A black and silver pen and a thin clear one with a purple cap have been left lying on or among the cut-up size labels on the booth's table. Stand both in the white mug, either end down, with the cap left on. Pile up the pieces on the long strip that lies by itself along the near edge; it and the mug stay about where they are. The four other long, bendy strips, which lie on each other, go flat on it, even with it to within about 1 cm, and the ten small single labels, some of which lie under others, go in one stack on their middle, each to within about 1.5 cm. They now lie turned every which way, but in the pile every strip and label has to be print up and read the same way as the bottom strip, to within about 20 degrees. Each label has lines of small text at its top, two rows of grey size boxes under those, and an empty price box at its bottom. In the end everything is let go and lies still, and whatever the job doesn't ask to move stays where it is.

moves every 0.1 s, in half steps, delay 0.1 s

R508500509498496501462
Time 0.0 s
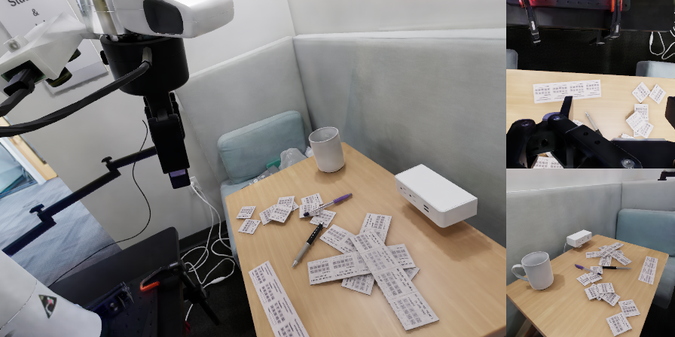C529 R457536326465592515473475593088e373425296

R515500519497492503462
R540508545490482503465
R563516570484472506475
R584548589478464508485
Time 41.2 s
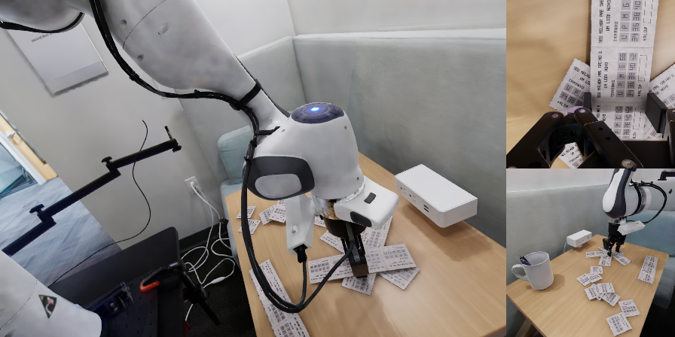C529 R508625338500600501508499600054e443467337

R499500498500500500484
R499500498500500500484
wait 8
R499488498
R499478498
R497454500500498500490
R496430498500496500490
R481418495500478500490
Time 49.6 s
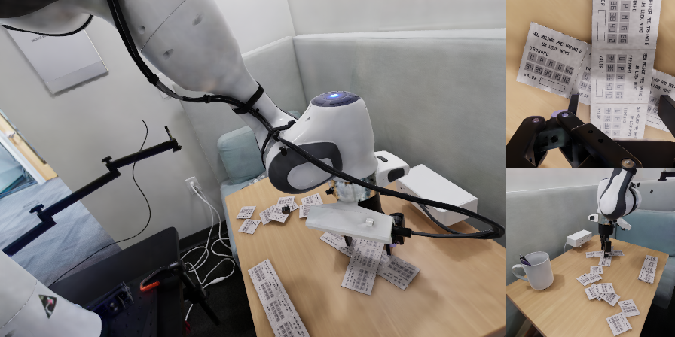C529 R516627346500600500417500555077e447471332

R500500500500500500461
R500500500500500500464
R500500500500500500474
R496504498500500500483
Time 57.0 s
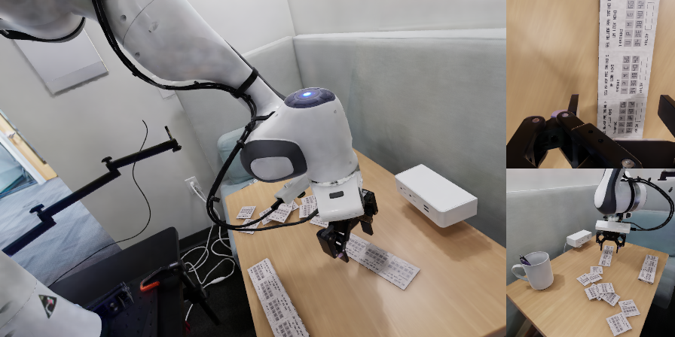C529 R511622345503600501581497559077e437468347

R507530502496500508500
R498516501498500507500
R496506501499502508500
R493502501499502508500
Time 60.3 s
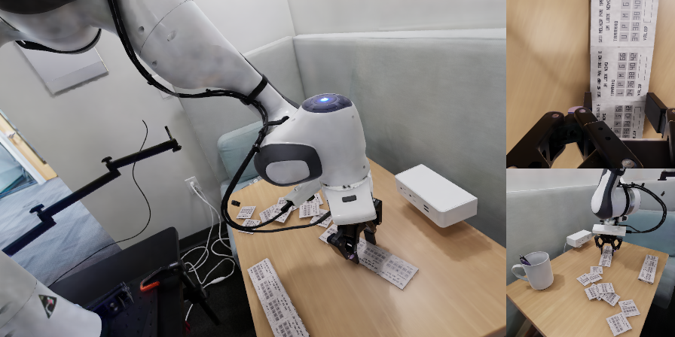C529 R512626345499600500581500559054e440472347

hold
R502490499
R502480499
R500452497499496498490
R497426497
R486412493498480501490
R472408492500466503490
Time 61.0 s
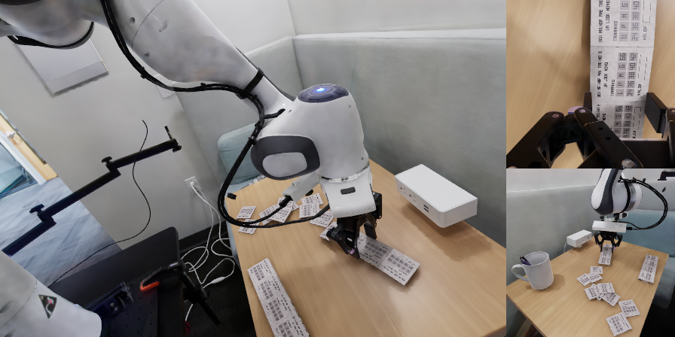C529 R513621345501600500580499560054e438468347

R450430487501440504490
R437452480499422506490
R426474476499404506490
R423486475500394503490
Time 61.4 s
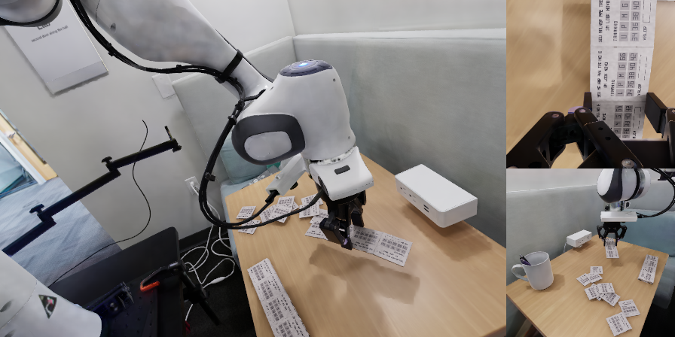C529 R508611343500600499559501580054e433459344

R424492477503386500490
R428492476503384500490
R430490475504382499490
R433488475503382497490
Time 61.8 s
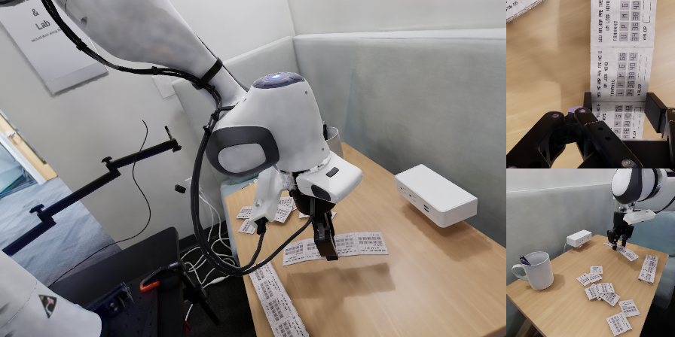C529 R495611340499600499500501600054e432453337

R433488475503380497490
R433488475503380497490
R434488477503382497490
R434488477503382497490
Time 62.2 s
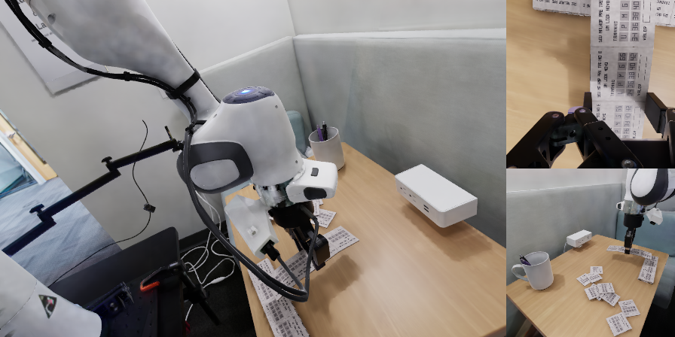C529 R484611337499600499443500582054e431448330

R436488475503382497490
R436488475503382497490
R437488477503384497490
R438488476503386497490
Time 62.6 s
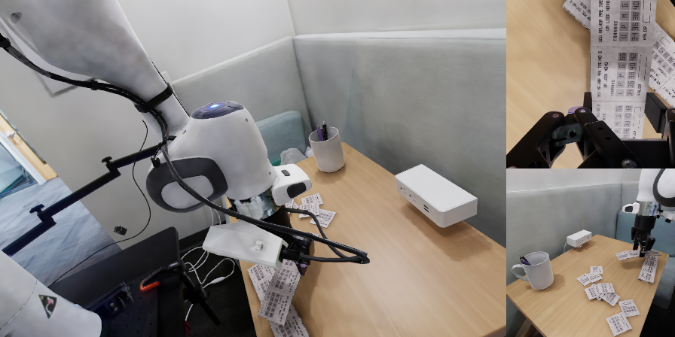C529 R474611334499600499409500542054e430446324

R444488479503394497490
R451490481503402497490
R462490485503420497490
R473492489503434497490
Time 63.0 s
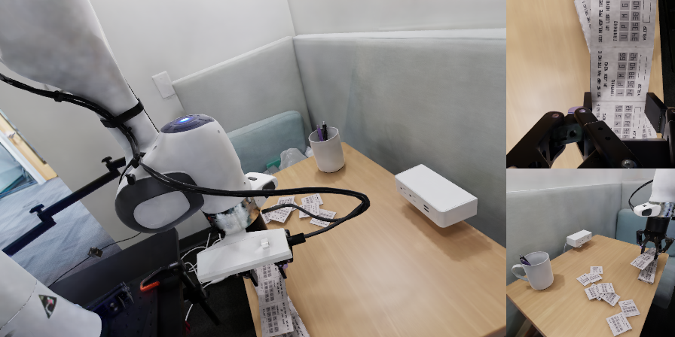C529 R463611330499600499401499485054e429443320

R490508490503456497490
R501524492502470496490
R509542492500484497490
R515560493500490497490
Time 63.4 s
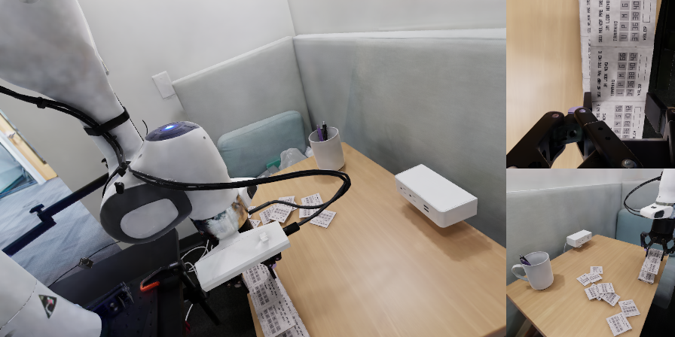C529 R459612330499600500405499467054e430444319

R518564493
R522564495
R525554495
R527542496
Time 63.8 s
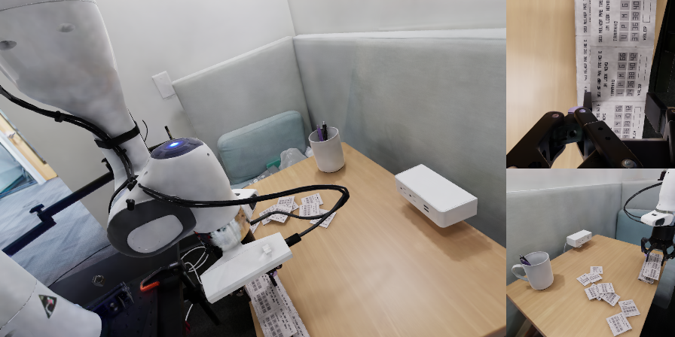C529 R458618330499600501406499466054e435449321

R527528496
R527520496
R525514495
R525512495
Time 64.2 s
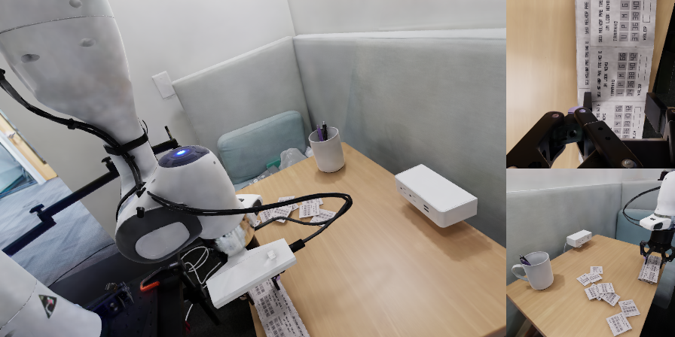C529 R459620330498600501406499466054e438452322

R522512495
R519512495
R512510498
R506508501
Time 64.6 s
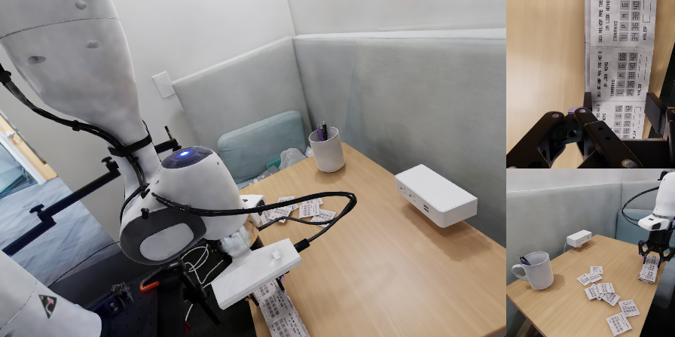C529 R461622329500600500406500465054e439453322

R501502502
hold
hold
R499496498
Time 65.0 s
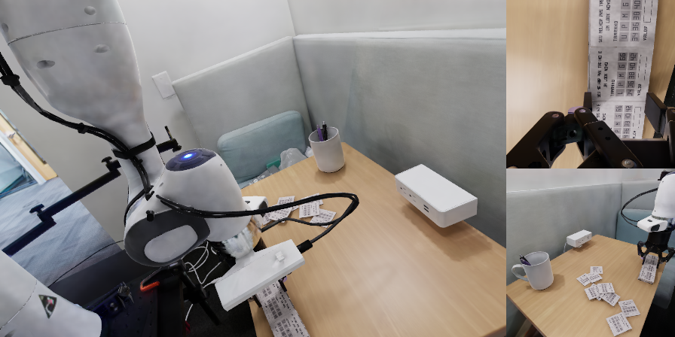C529 R462622329500600500406500465054e439454323

R499496498
R499496498
R499496498
R499496498
R499496498
R499496498
R497496500
R498496501
R498496501
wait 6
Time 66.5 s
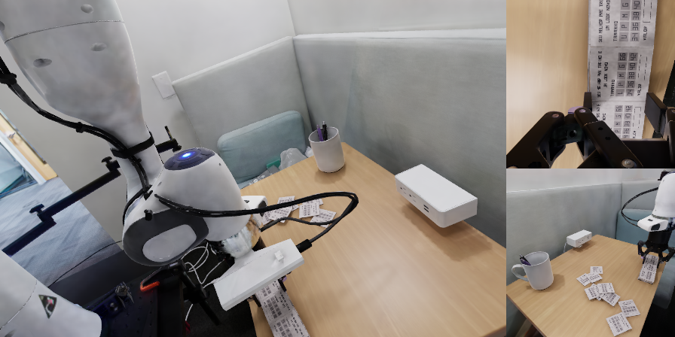C529 R461622329500600500406500465054e439453322

hold
R500500500500502500523
R500498500500502500523
R507486515500504500523
R514472527500508500514
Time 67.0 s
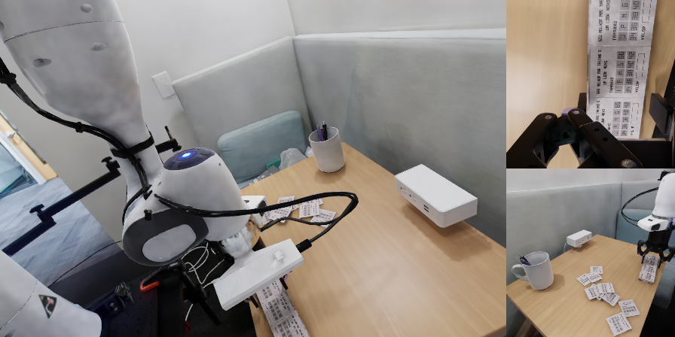C529 R462622329500600500406500465072e438453323

R530462561500518500505
R541456591500526503500
R553466617498532504500
R560478632498534504500
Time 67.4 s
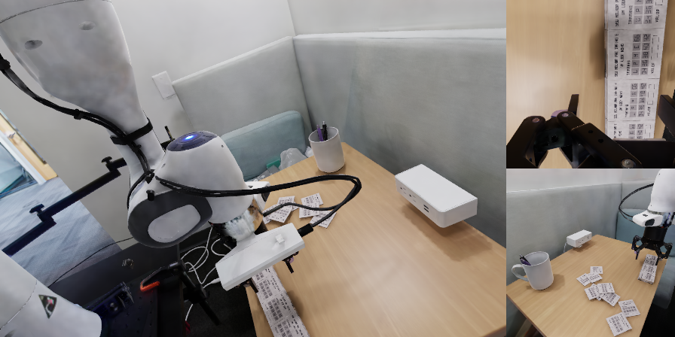C529 R467616338501600501404502473077e434450325

R563492637498536504500
R564504634500538503500
R565514630498538504500
R569524625498538504500
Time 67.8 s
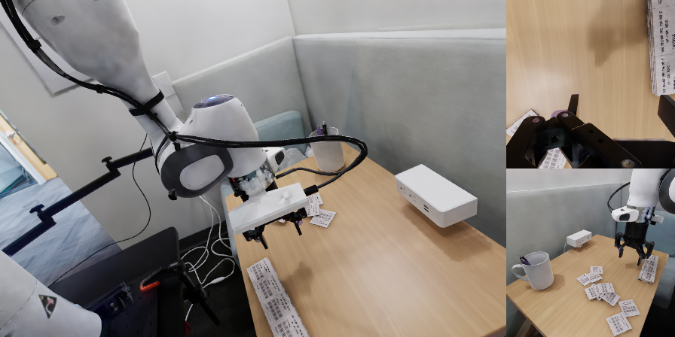C529 R475612356502600501401502486077e430449332

R570546623497538505500
R570562623497538505500
R563578611495534504500
R557588601497532503500
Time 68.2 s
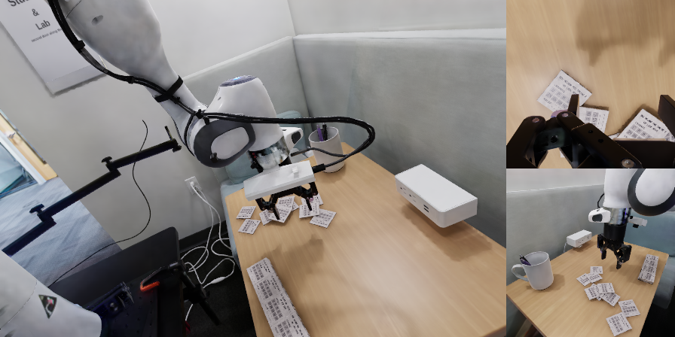C529 R485614376501600502400501505077e431455342

R541586572497524503500
R528580547497516503500
R518564524495512504500
R510548512495508504500
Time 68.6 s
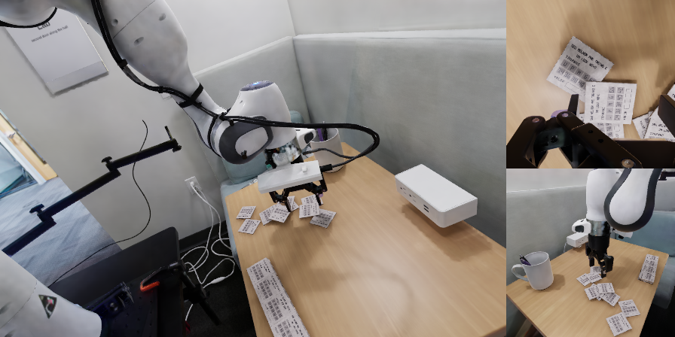C529 R490621384502600501401501513077e433463348

R505534509498506504500e511532514
R500526510498506504500e509524511
R498522507498506504500
R496522508498506504500
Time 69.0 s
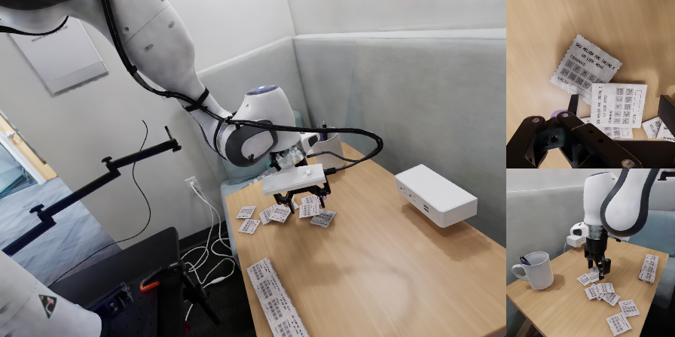C529 R491624385502600501401502514077e434466349

R495524507498504504500
R497522505
R497518505
R497510505
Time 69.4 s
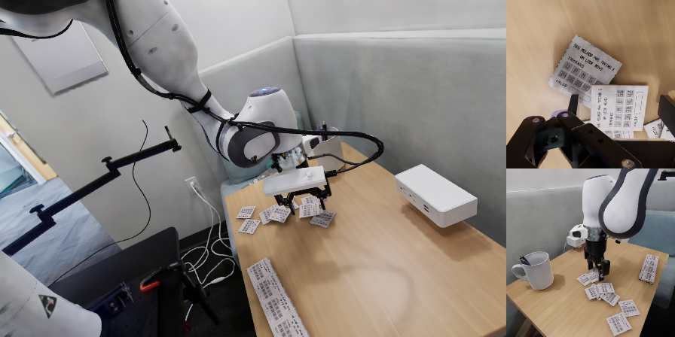C529 R491626385500600500401500515077e435468350

R497502505
R498496504
R498494501
R498494501
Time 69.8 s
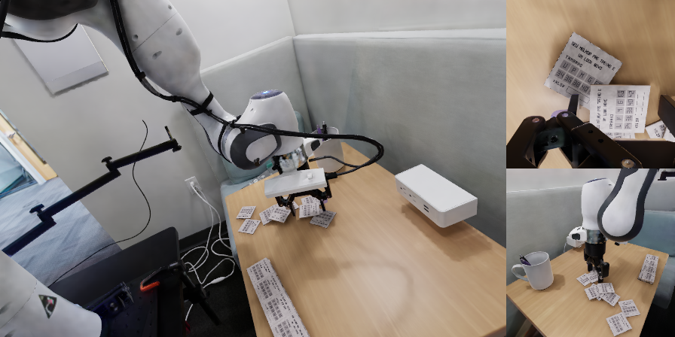C529 R491627386500600500401500516077e435469350

R497496500
R497496500
R497496500
R499496498
R499496498
R497496497
R497496497
R497496497
R497496497
R497496497
R497498497
R497498497
hold
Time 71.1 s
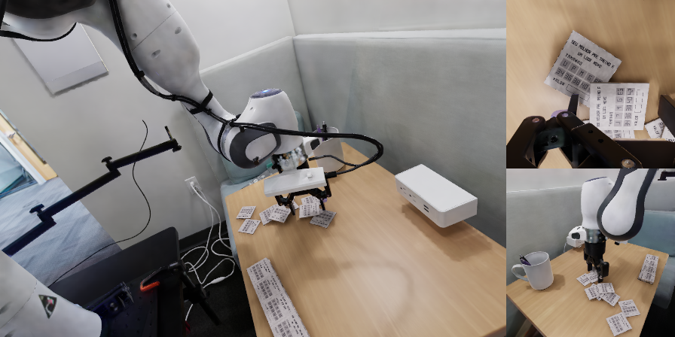C529 R491626386500600500401500516077e435469350

hold
hold
hold
hold
R503502500500500500461
